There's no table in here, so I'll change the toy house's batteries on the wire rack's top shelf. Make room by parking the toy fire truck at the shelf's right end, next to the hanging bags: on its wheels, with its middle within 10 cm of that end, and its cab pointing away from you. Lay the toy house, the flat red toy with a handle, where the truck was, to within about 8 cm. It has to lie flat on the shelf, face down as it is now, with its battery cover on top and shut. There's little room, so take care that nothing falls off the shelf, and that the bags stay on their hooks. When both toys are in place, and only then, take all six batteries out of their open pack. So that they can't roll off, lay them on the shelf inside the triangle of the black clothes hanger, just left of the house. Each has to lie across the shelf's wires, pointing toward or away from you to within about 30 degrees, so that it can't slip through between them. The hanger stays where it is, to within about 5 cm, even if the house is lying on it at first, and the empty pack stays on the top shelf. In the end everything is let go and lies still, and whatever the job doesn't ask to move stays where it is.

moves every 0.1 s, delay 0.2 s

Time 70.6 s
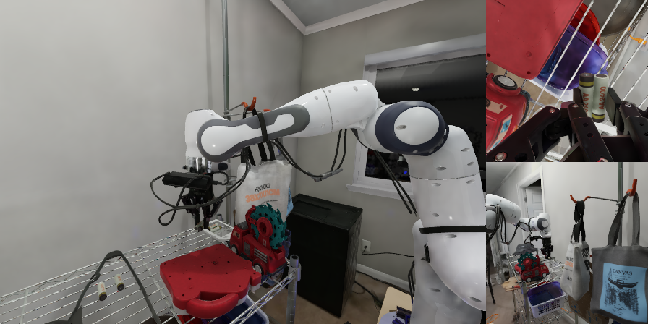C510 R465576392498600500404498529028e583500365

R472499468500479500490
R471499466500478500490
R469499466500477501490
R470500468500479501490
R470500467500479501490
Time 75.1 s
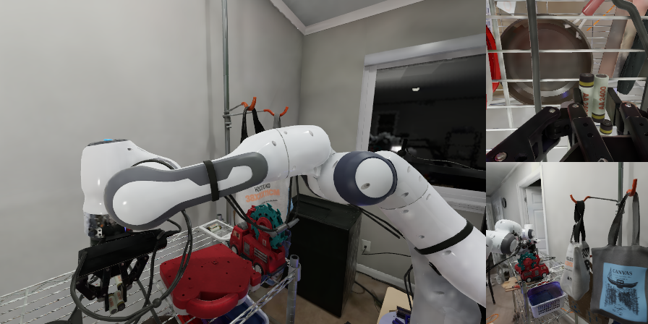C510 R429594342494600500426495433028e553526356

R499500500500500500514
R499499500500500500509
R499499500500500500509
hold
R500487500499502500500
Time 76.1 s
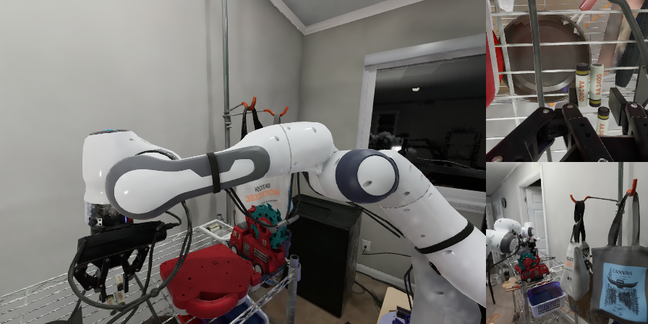C510 R428587344492600501423494436036e554525357

R523478529496520496500
R526489531496520496500
R529496533496520496500
R529499529496519496500
R529500531496519497500
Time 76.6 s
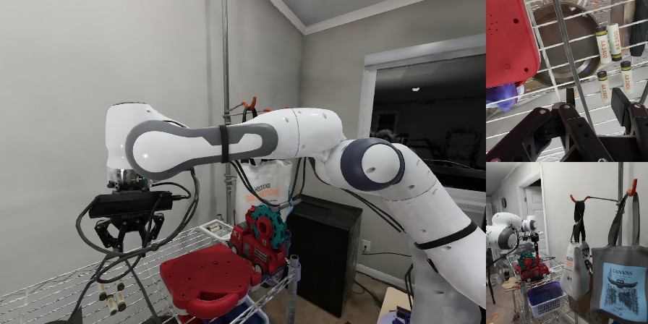C510 R433575357492600502410494456041e559519360

R528501532496520497500
R525502529496519498500
R525503530496519499500
R524503531496520500500
R523502527496519500500
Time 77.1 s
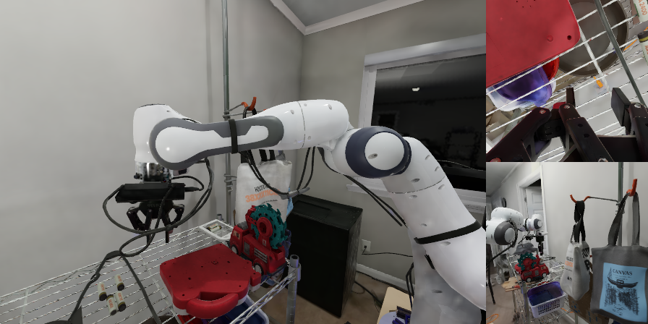C510 R442575372496600502403497477041e565513364

R523502528496520500500
R524501529496520500500
R521501526497519500500
R521501528497519500500
R521501529496520500500
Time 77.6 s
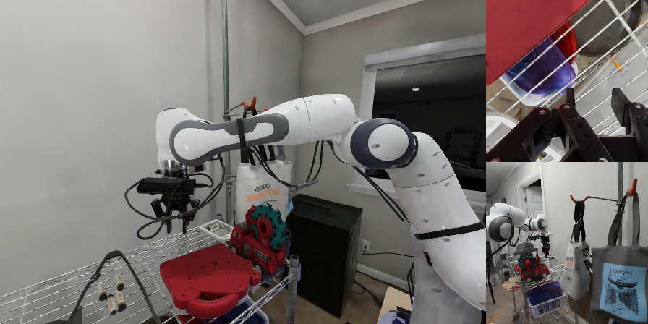C510 R450576387498600503400498500041e571508367

R519501526496518501500
R519501528496519501500
R519502529496520501500
R517501526496519501500
R517503527496519501500
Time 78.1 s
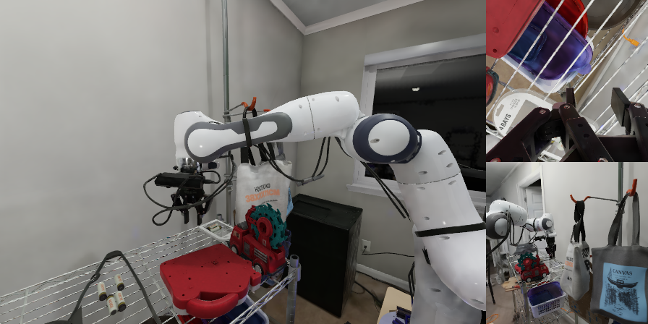C510 R459577403500600503403499524041e575505370

R517504528497520501500
R514505525497518501500
R513509524497518501500
R511512520496517502500
R509513517496516502500
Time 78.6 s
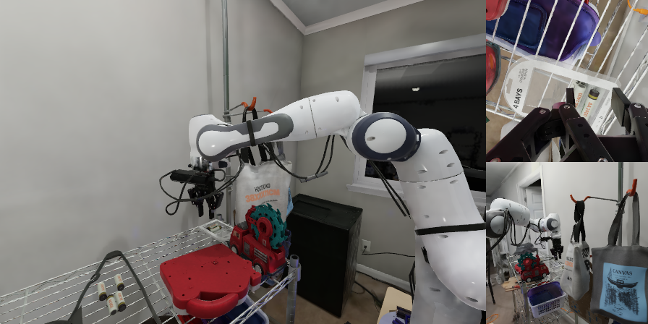C510 R466578416501600503410500543041e578504372

R507512512497514502500
R504512506497512502500
R500512499497510502500
R498511496497508502500
R497510494497507502500
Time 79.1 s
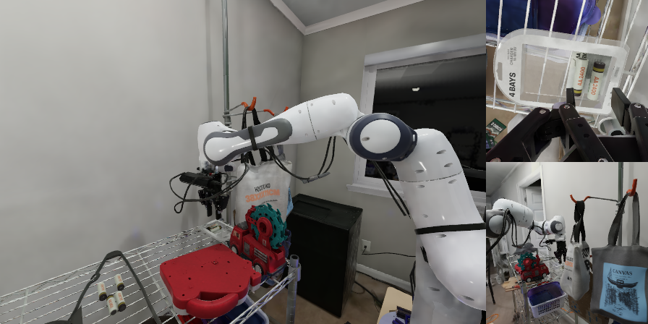C510 R471583425502600503418500557041e579504374

R496509495497506502500
R496509495497506502500
R495508496497506502500
R495508496497506502500
R494505495497504502500
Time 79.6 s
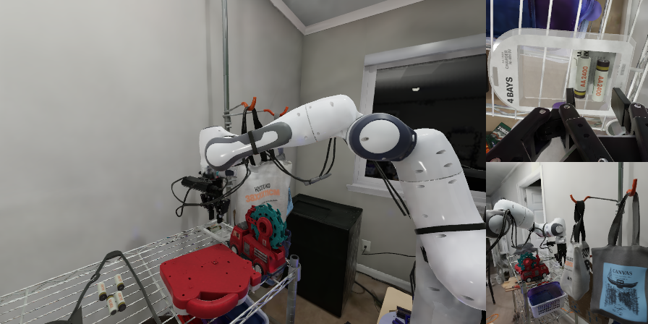C510 R472587426502600502422500562041e579504374

R493503494497503502500
R492502494497503503500
R492501494497503503500
R492501493497502502500
R493500493497502502500
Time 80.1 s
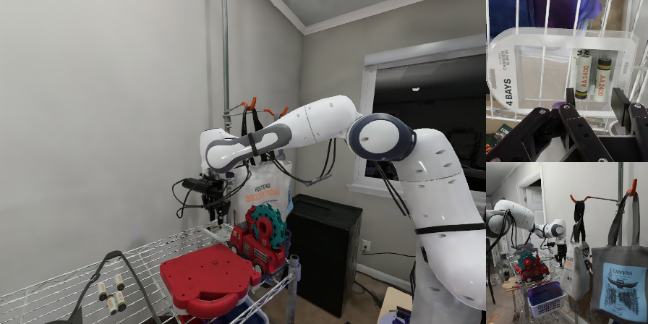C510 R472589426502600502423500564041e579504374

R494500495498502502500
R495500497
R496500498
R497501499
R498501499
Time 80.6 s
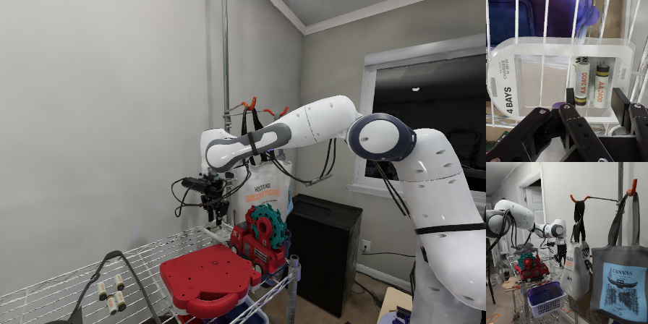C510 R471589425500600500425500566041e579504374

hold
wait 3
R499505501500501500500
R499509501500503499500
R499511501
R500511501
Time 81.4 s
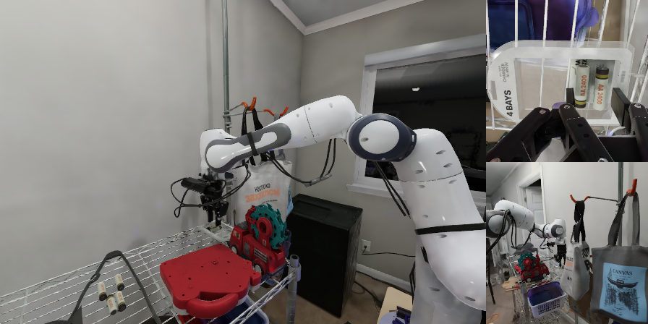C510 R471589425500600500425500566041e579504374

R498509503
R497507504
R496505504
R497506503
R497507503
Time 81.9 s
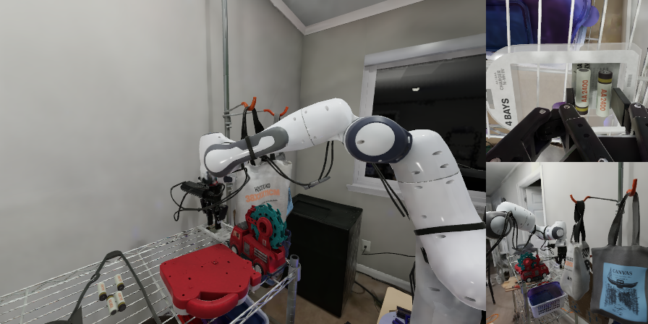C510 R470593425501600500427501568041e577506375

R497507502
R498506502
R499503501
hold
hold
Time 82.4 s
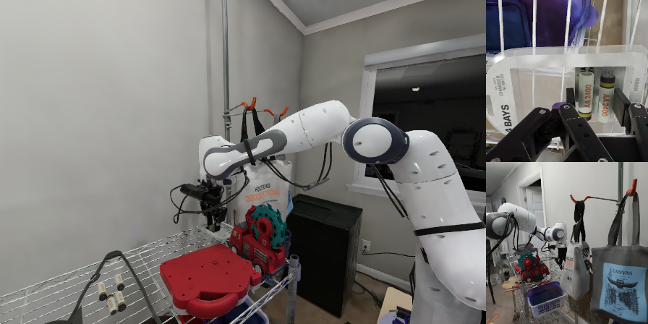C510 R469595425501600500427501568041e577506375

hold
R500499501500499500460
R500499501500499500460
R500499501500499500462
R500500501500499500472
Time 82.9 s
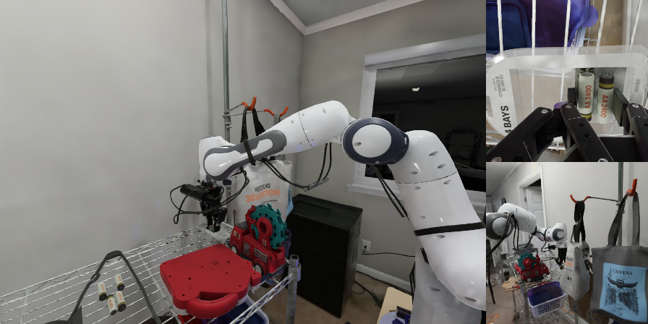C510 R469595426501600500427501568034e576506375

R500500501500499500473
R500500501500499500473
R500500501500499500473
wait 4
R500485501
R500470501
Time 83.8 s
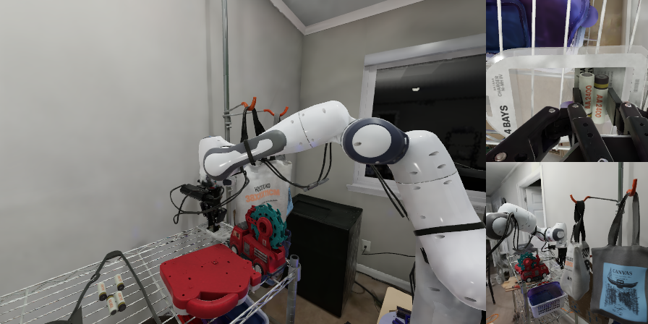C510 R469595426501600500426501568028e576506375

R498456492500494500490
R499447482500487499490
R497453467499483498490
R496463457499481498490
R495475454500481497490
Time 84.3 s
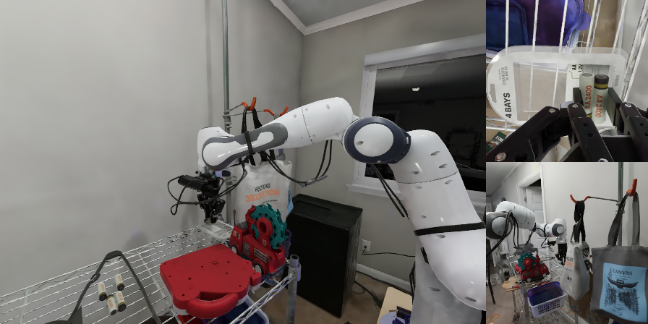C510 R467585425498600500421498562028e577506375

R495485452500481497490
R495490453501481497490
R496492455501481497490
R497493456502481497490
R498493456502481496490
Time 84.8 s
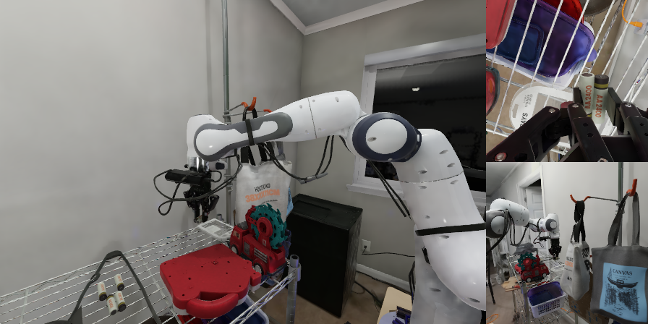C510 R461578407497600499409498541028e577504371

R498493457502482496490
R497493457502482497490
R496493457502481497490
R495494458502481497490
R494495458502481497490
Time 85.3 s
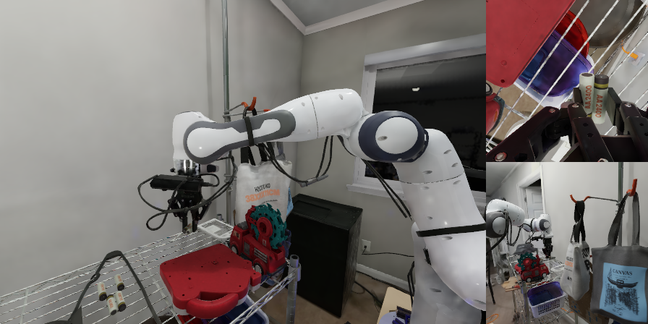C510 R456577389498600498402498518028e576504367

R493496458502481497490
R491497459502482497490
R490498459503482497490
R489498459503481497490
R489498460502481497490
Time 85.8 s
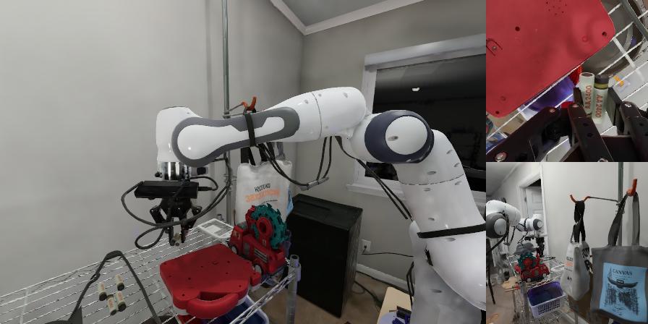C510 R452576370498600498400498491028e574505363

R489498459502481497490
R488499460502481498490
R488499461502482498490
R488503460502482498490
R488507460502481497490
